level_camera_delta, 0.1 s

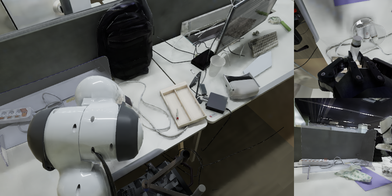R -64 929 569, 42 88 23, -45 -2 89, 22. Camera 1078, 0 80 60, 100 0 0

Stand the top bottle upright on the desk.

R504493488497501498478
